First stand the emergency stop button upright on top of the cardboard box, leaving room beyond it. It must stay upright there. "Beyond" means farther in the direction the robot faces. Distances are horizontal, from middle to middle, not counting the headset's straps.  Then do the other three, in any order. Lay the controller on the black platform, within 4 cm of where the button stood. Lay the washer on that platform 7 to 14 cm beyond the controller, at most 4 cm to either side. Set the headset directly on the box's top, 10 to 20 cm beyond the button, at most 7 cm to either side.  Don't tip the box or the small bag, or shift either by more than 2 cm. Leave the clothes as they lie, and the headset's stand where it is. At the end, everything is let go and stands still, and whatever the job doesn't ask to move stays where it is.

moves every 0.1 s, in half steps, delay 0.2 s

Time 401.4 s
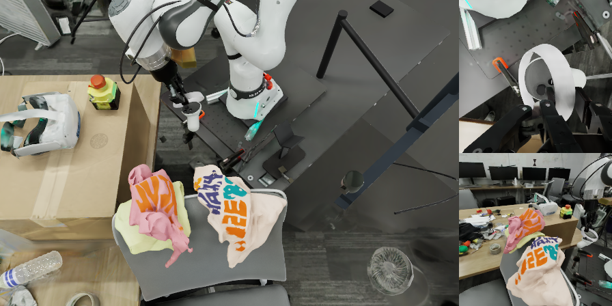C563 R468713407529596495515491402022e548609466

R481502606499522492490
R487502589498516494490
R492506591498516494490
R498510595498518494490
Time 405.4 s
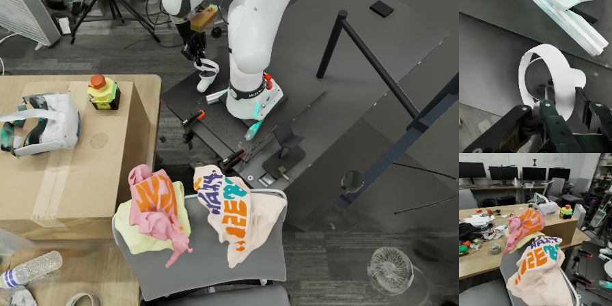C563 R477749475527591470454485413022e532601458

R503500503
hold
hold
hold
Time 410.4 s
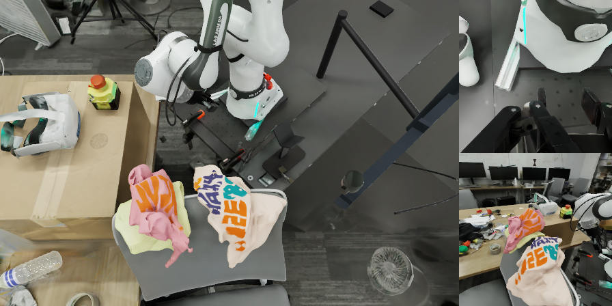C563 R489741422544583535565499424036e522600456

R529520431493446503500
R532520432490446502500
R532520434490446502500
R533520436490446502500
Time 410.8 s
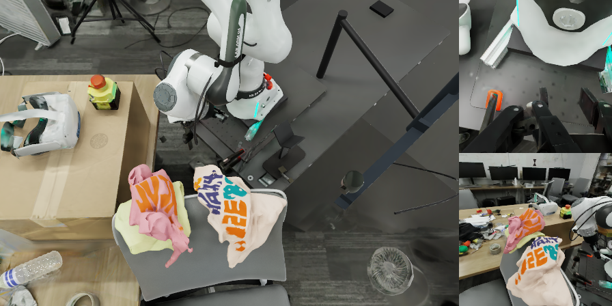C563 R494742412531584544582499443035e519599452

R533522436488446502500
R533524436487446501500
R533528436487446499500
R533530436486446497500
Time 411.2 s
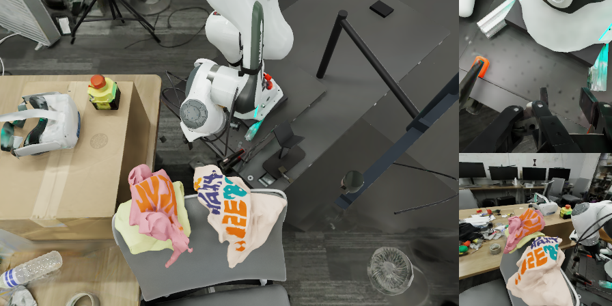C563 R500744403517587547595500467035e518598448

R531532437484446498500
R532534438483446496500
R530536439483448496500
R529538442483448494500
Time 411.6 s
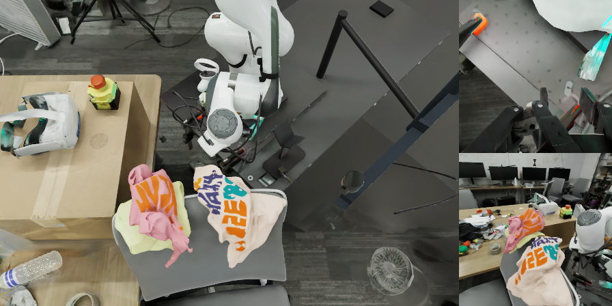C563 R505747393504590544600499494035e517598443

R527540442483448494496
R523542444483446494500
R521542443483446494500
R519544443481444495500
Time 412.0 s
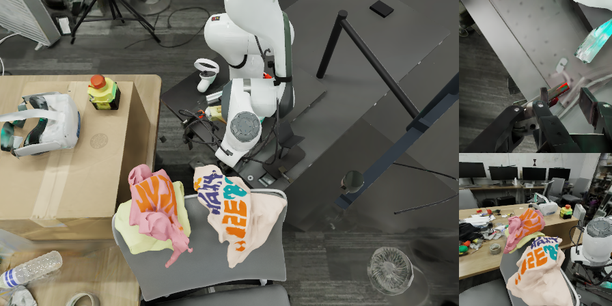C563 R511751385496594535598497519032e518598438

R519544443480444493500
R519546443480444493500
R519548450482450492500
R518550457484458493500
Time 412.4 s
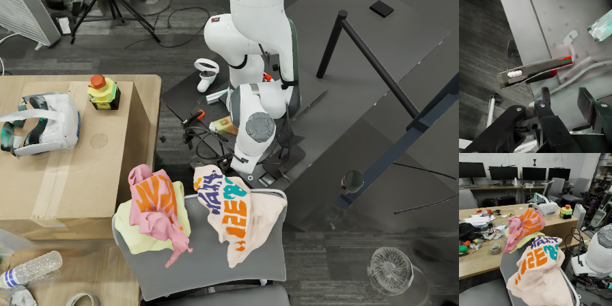C563 R515755376491597524590498543030e518598431

R516548464486466492500
R513540472489474494500
R510536477492480495500
R507532480492486497500
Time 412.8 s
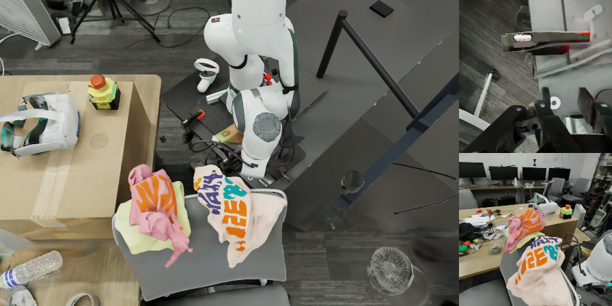C563 R518761370490598514581499559030e518599423

R506528483494490496500
R503528486494492496500
R501526487494496496500
R501526487494496496500
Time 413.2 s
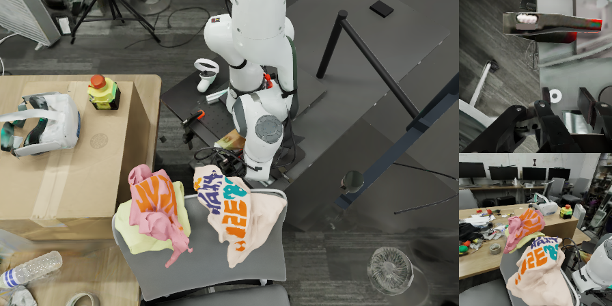C563 R520764368491599511577500564030e518601417

R500524489494498496500
R499518492494500496500
R498514494
R496510495
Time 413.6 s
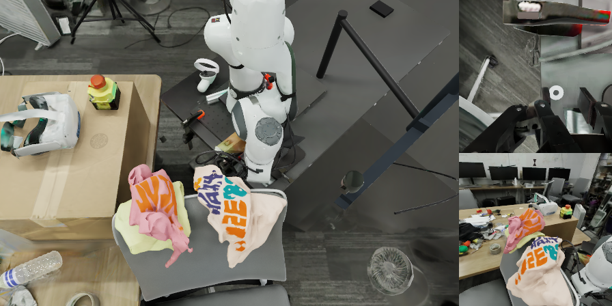C563 R521767366492599510575499566030e517602413

R494506496
R494506496
R494504496
R496504500
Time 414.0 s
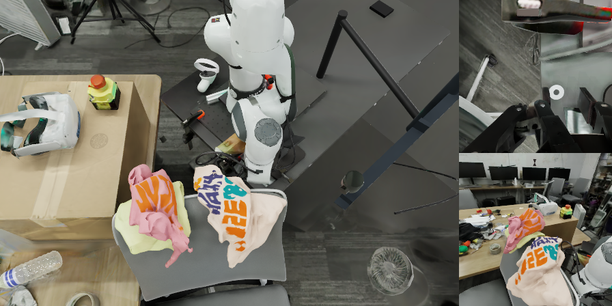C563 R521768366493599509575499566030e517602411

R496504501
R499502503
R500500504
R501500504
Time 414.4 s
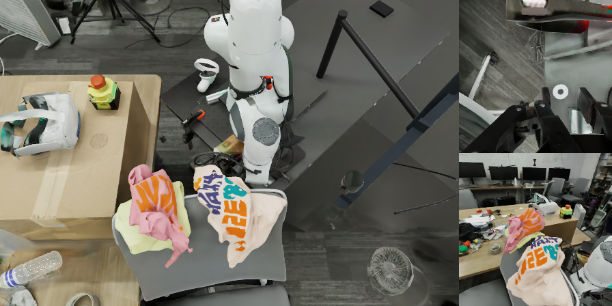C563 R520768365493599508575500566030e517603410

R501498504
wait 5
R500504500
R501510502
R499516503
R499520503
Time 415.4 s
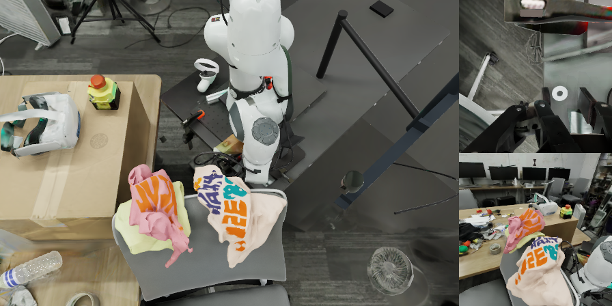C563 R520768366494599508575500566030e516603410

R499524503
R500528500
R502524499
R503520497
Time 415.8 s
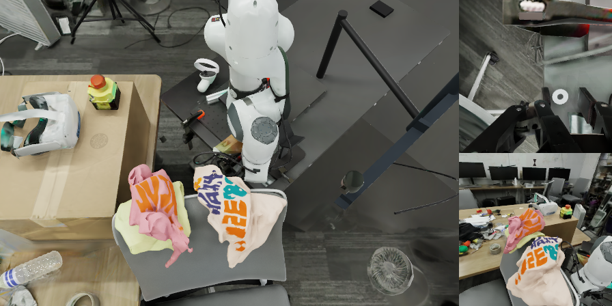C563 R520770367494600507576500566030e516604408

R503516492
R503512490
R500510489
R500510489
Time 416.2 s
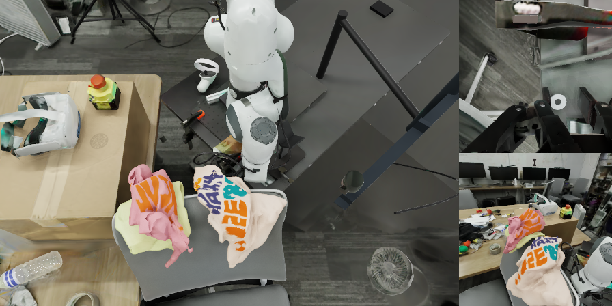C563 R520772368494600507576499565030e516605405

R500512489
R501512491
R502510493
R500508496
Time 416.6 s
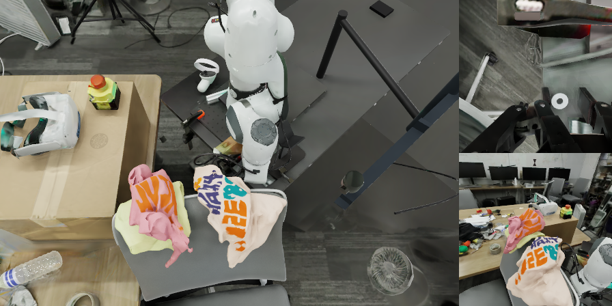C563 R520772367494600507576500565030e516605404

R499506496
R499506498
R499506498
R502506499
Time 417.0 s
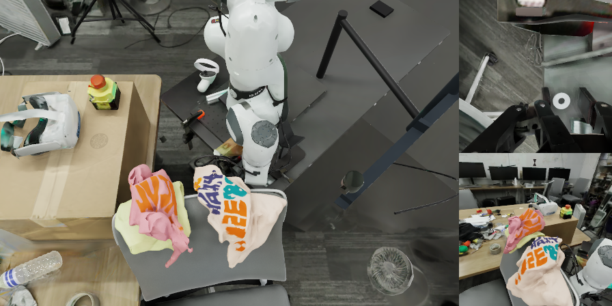C563 R520773366494599508576500566030e516606403

R502504499
R500500500
hold
hold
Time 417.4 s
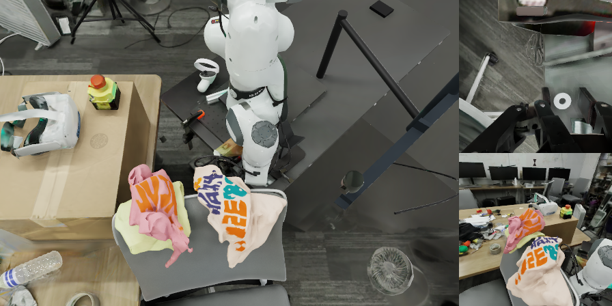C563 R520774366493600508576500566030e516606402

hold
R500498500
R500496500
R500496500500500500469
R500496500500500500469
R501496502500500500472
R500498504500500500482
R500498504500500500483
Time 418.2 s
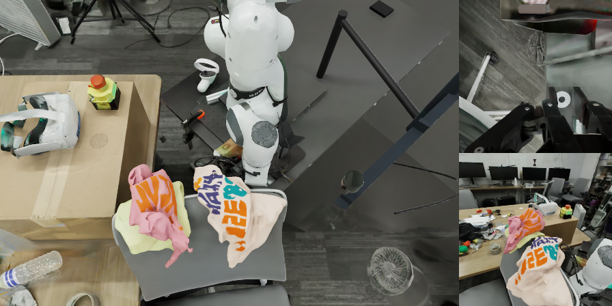C563 R520773366493600507576500566017e516606403

R500498504500500500482
R500498504500500500482
R500498504
R500498504
R500498504
R500498504
R500498504
R500498504
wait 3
R499498496
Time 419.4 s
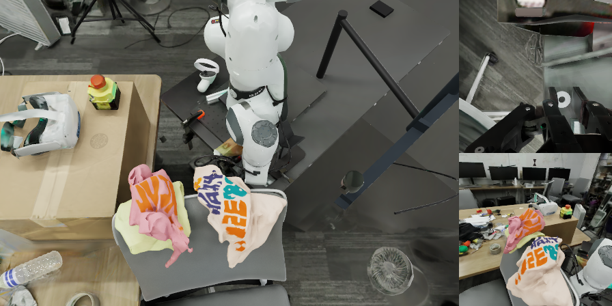C563 R520773367494600508576500566017e516606403

R500498496
R500498496
R499498496
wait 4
R498478501
R497456503
R490428519508512503490
R484408536516520507490
R480412553521528509490
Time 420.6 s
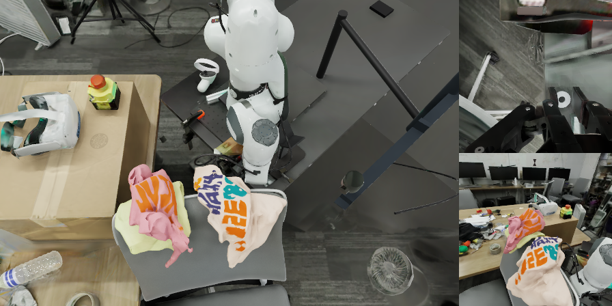C563 R520771366493600507577500564017e516604407

R479424564523534510490
R480444570525538510490
R482458569525542510490
R483466567525546510490
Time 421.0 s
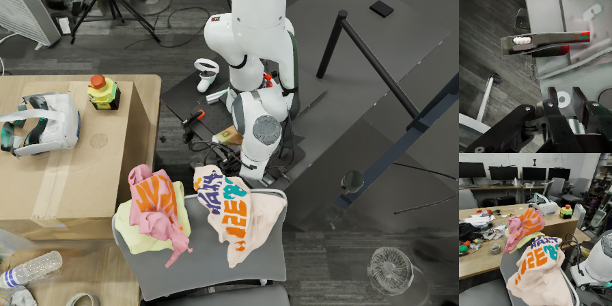C563 R516760372489598518585499553017e518599423

R482470565524550508490
R481472561521552505490
R477472558518554502490
R472474556513554499490
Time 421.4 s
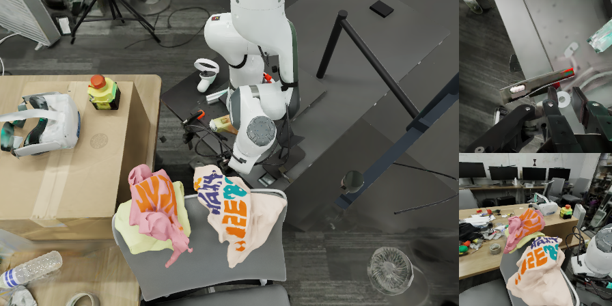C563 R511755381489594532594500533017e519598431

R468476555510556498490
R466478556507556495490
R465478554504558494490
R467478553502558495490
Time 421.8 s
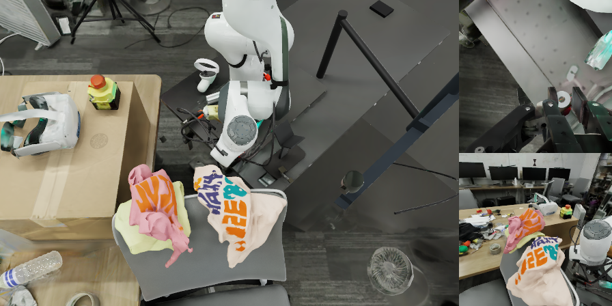C563 R505752389495591540600502508017e518598436

R466478552502558493490
R468478551502558493490
R466480550500558494490
R465480548500556496490
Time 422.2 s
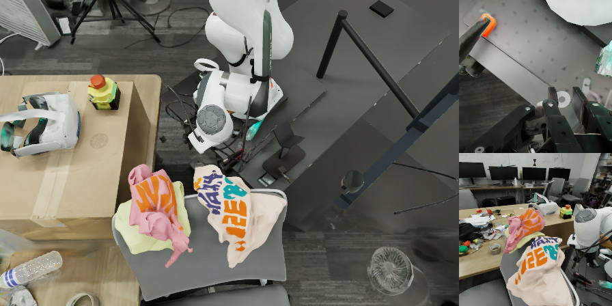C563 R497749397507591541598501480017e518598443

R463480549500556496490
R461480549502554495490
R457480551503554497490
R455480550503554497490
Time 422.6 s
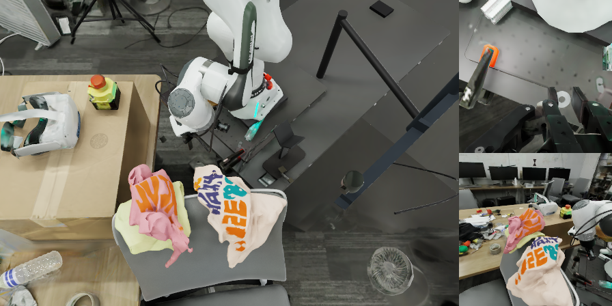C563 R490746404520591537588500453017e519598449

R454478548503554497490
R451476546503554497490
R449474545503554497490
R447476546503554497490
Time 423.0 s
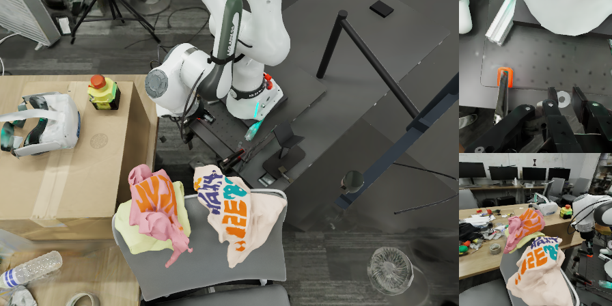C563 R484745411530590531572500431017e522599453

R446478549503552497490
R446486555501552497490
R446492559501552497490
R449510569502548499490
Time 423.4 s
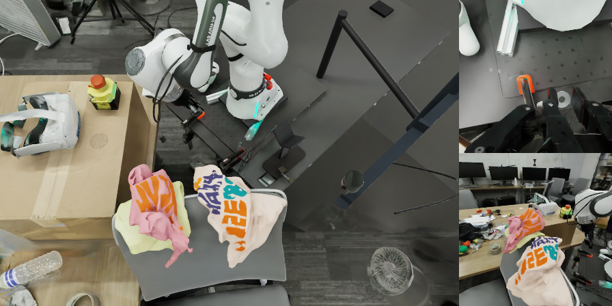C563 R476742419537590521551500414017e523599454

R454526576501542502490
R459536571501536504490
R464550569500526504490
R473562568500518506490
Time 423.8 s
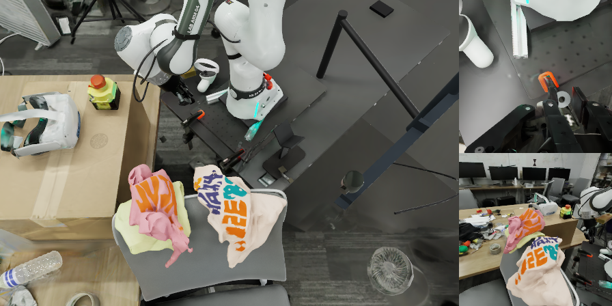C563 R469743429539591511529499404017e524600455

R478572571501512508490
R488558554500506504490
R492560557499502503490
R487564561498500505490
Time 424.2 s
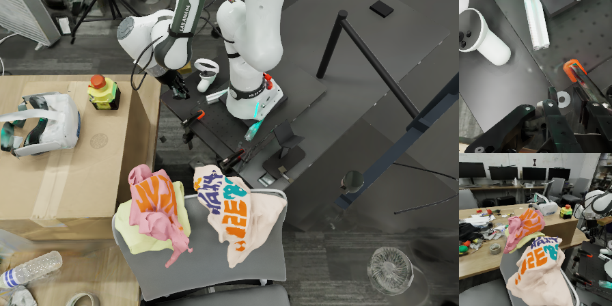C563 R465750438535593507517501401017e518599452

R484570570498498505490
R491560559
R492558559500496500490
R492554552500496500490
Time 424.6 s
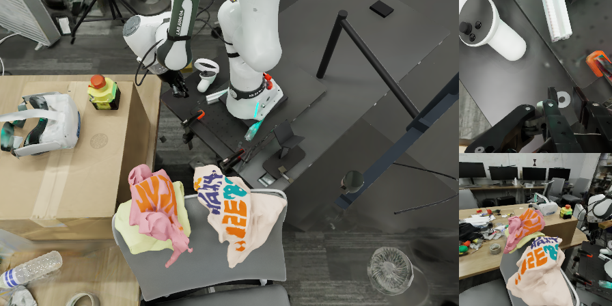C563 R463757445532595505514500401017e510599449

R489552549
R487546546498498501490
R486542542
R488532535
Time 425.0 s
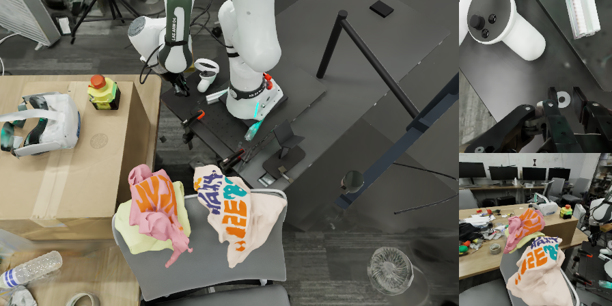C563 R462764451530595504514500401017e500600445

R491530527
R490528519
R492528514
R492530512
